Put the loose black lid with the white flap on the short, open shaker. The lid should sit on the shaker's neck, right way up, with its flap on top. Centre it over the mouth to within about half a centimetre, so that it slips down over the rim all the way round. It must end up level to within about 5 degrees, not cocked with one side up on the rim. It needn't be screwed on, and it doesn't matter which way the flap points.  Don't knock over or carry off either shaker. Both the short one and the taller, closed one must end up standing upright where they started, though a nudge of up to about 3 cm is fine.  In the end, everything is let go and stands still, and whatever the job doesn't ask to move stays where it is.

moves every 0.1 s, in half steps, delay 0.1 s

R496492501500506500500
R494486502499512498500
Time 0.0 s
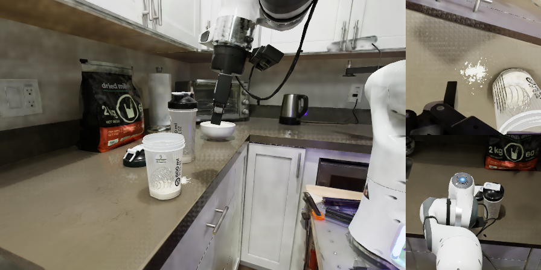C513 R509522370482598497492495400088e631421343

R487470504501526498493
R479454506501536496493
R472438510502546493491
R469430513502552491500
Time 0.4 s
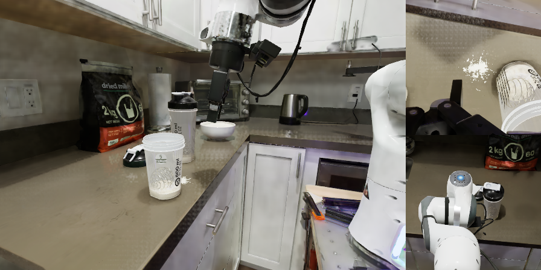C513 R507518370482598499478495403080e630421342

R467428516501554489494
R465430517501556489500
R465432517500556487494
R464432519500556487500
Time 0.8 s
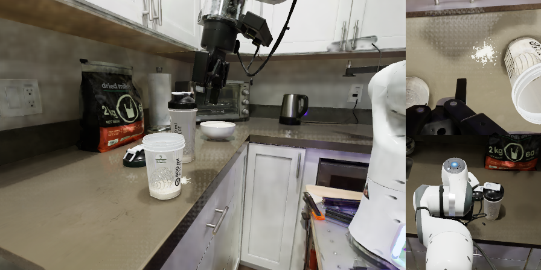C513 R503508371485599502452495412074e627420339

R464432519500556487493
R464432521500556487500
R466434520500554487494
R466438518500550487500
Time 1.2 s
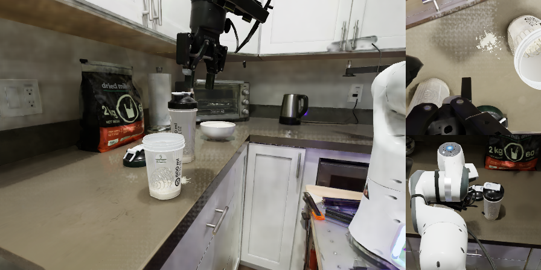C513 R499499372490599504430496429066e622419338

R470444517501544489500
R473452516501538489500
R479462514502530491500
R485470513502522491500
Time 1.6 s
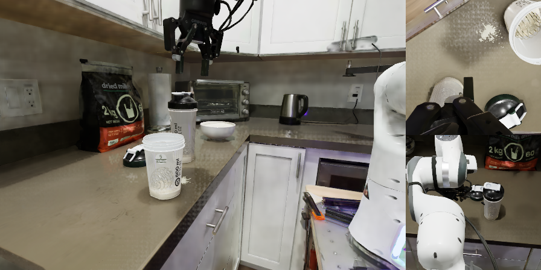C513 R495493373493600505418497444064e616418338

R491478511502514493500
R495484512503510495500
R497488511503506495500
R499490511503504495500
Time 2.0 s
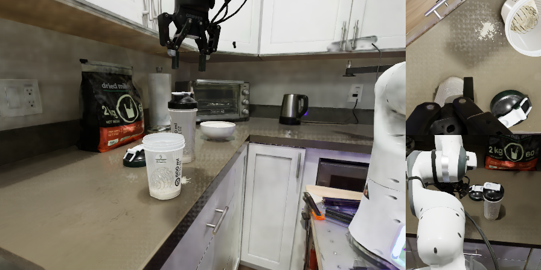C513 R494491373494600504415497448064e614418339

R500490508503504495500
R500490508503504495500
R500492506
R499494504
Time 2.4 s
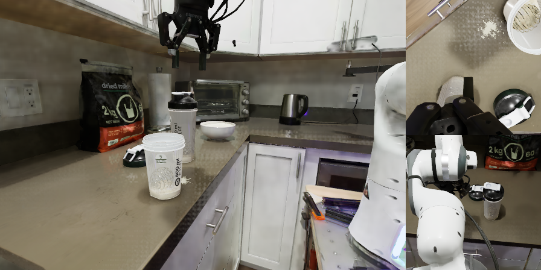C513 R494490374496600505414499449064e613418339

hold
hold
hold
hold
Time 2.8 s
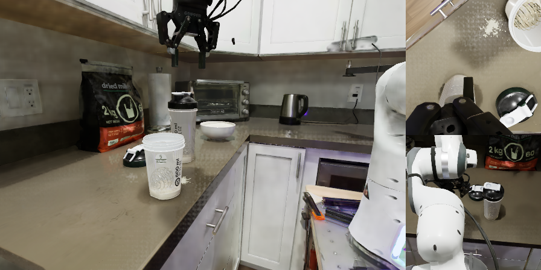C513 R494490374497600505414500449064e612418339

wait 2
R491510505501504502500
R483520511501510502500
R463540523503522503500
R443556533504532505500
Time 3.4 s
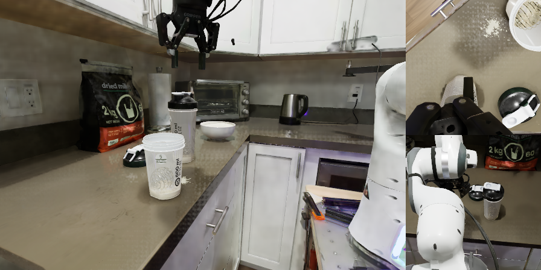C513 R493491375497600506412501453064e610417340

R446552530501526504500
R441556532501530504500
R434556536502532506500
R435550534502532506500
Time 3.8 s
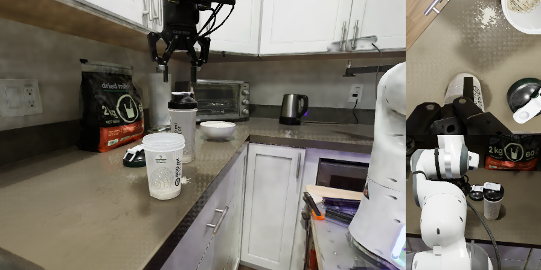C513 R487500380498600508405500468064e603417343

R431556535502534506500
R429560536502536506500
R431558535502534508500
R429562536502534506500
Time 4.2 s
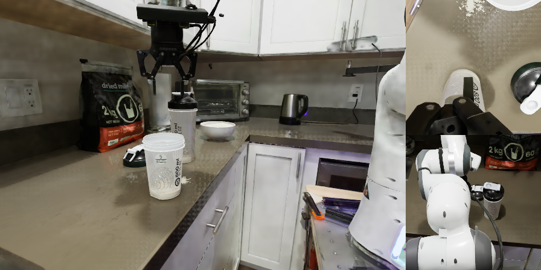C513 R479508385498600509401499486064e594417348

R427564536502536506500
R431558535502534506500
R427560536502534506500
R425562537502536506500
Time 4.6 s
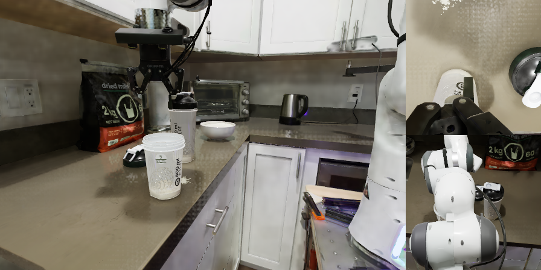C513 R471517391499599511400499504064e584420354

R431556533502534506500
R427558534504536505500
R423560535504538505500
R430552531504532505500
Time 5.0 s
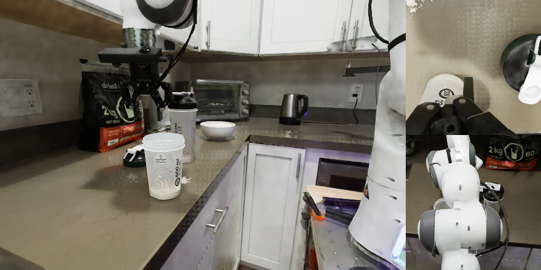C513 R463525396500599513403498522064e574424360

R429556529502532506500
R433554528502530506500
R436552525504526505500
R451536517504518505500
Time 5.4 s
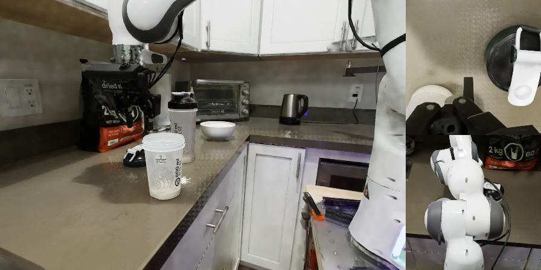C513 R455533401502599514408497538064e566428365

R459534510504512505500
R467530508504510505500
R471528507503508503500
R474526505503506503500
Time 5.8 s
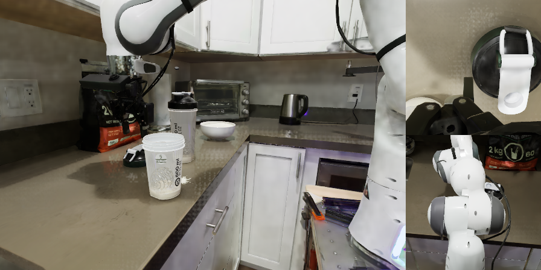C513 R452537403502599514410496544064e561432367

R474524505501504504500
R478518502
R482518501
R484518501503502503500
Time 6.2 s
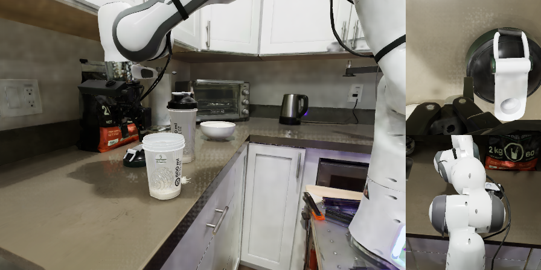C513 R450540404503599514411496546064e558434368

R485520500
R485518498
R485514498
R485508498
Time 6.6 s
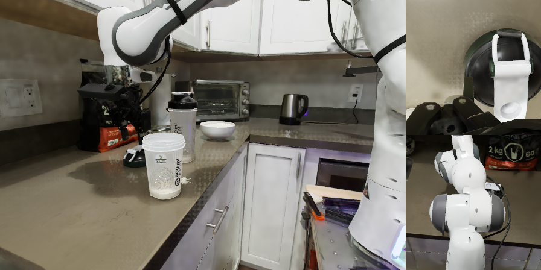C513 R450543404504599514412496547064e557435369

R487504498
R487502498502498506500
R488504495
R493504496
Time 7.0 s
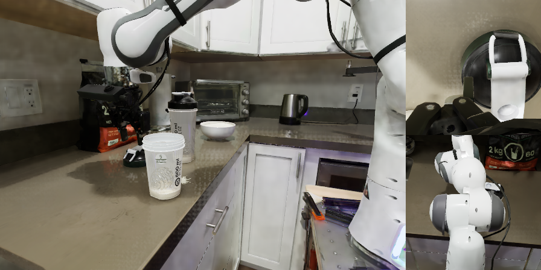C513 R449543405502599515412495547064e557435369

R496504495
R501504496
R504502499
R506502498
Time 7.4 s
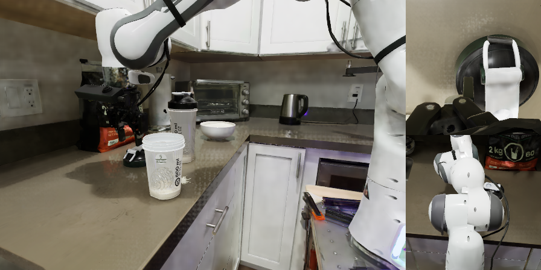C513 R448543404501599515412494546064e556435368

R506500498
R505500496
R505498496
R503498497
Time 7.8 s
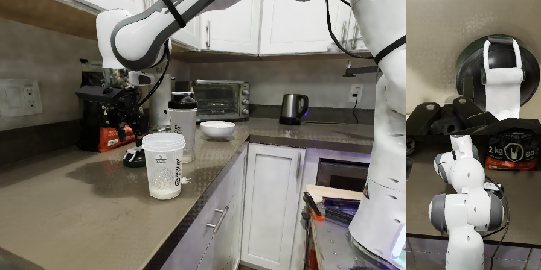C513 R448544404501599515412494546064e556435368

R503496497
R503496497
R503496497
R503496497
R503496497
R503496497
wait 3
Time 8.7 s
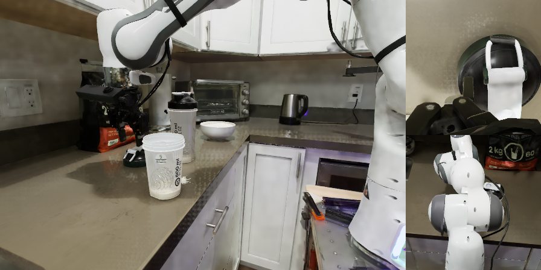C513 R448543404501599515412494547064e557435368

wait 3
R497512505500498500500
R498522507500496500500
R498528507
R497532509500494500500
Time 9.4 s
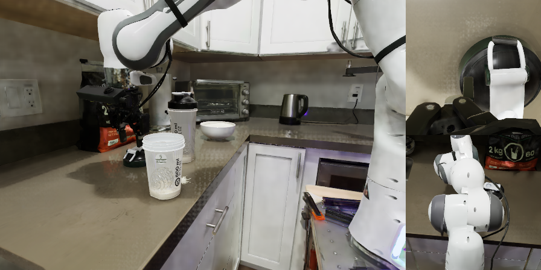C513 R449544404501599515412494547064e557435368

R495532510499494498500
R493532511501494498500
R491532511502494499500
R489526512
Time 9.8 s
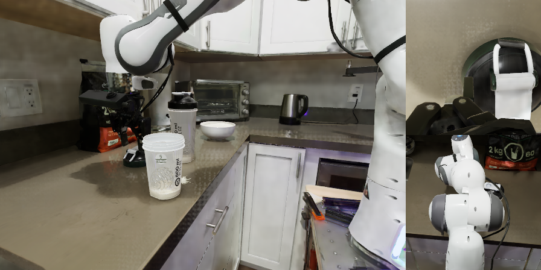C513 R450547404501599514411494546064e557435368

R489524512
R489524514
R491520513
R491518513
